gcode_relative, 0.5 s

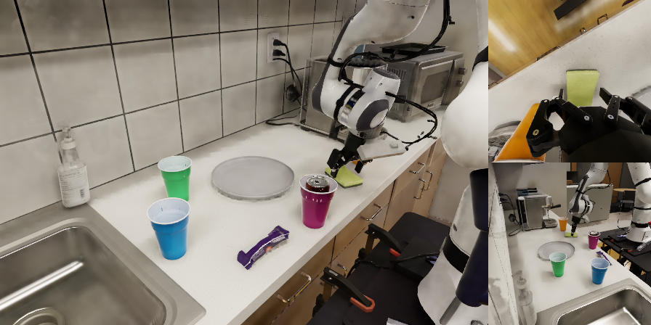R 397 -332 148, 23 -11 -97, 44 90 1, 86. Camera 5 545 654, 61 -65 -46, -73 -69 0

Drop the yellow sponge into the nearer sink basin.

G91 G1 X0.8 Y-0.3 Z-4.0 A-0.1 B0.2 C-0.1 S50.3
